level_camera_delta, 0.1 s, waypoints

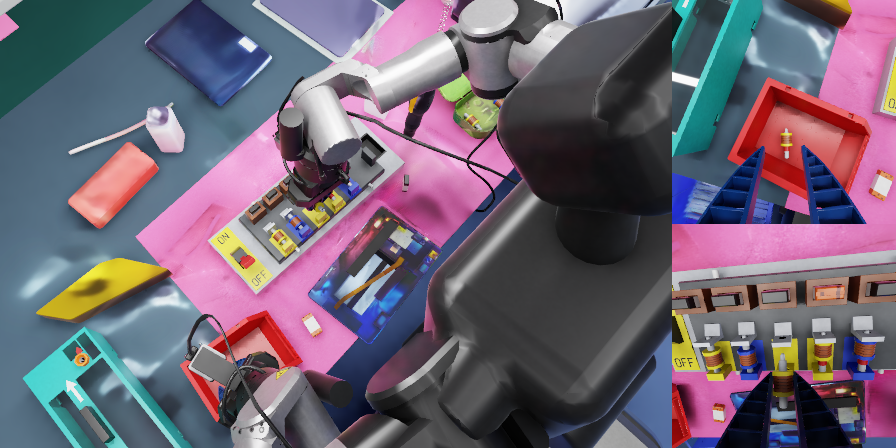R -36 1050 406, -9 99 -6, 77 11 63, 19. L -176 1022 81, -47 85 24, 46 0 89, 36. Camera 1150, 0 94 33, 100 0 0

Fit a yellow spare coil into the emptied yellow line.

R498504500501500500481 L500500500499501500501
